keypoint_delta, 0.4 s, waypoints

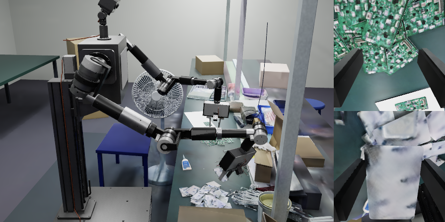R 255 776 1283, -37 90 24, -75 -14 -65, 43. L 290 792 1879, -3 100 7, -99 -4 14, 45. Base. Camera 883, 0 34 94, 100 0 0

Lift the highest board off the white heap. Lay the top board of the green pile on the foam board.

R500500500490498492510502508 L503513484494497518499502498 B500500500
